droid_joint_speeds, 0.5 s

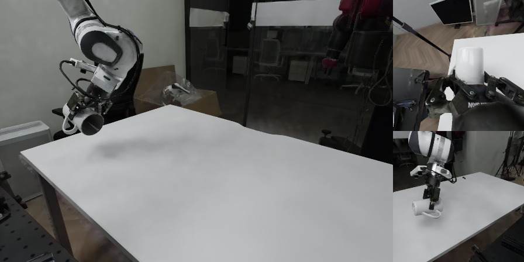R joints 31 30 -11 -118 51 122 75, 443 303 140, -38 49 -79, 92 9 -38, 78. Camera 51 -462 432, 75 52 -40, 57 -82 1

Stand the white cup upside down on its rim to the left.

[-0.26, 0.29, 0.25, 0.14, 0.55, -0.23, -0.80, 0.58]
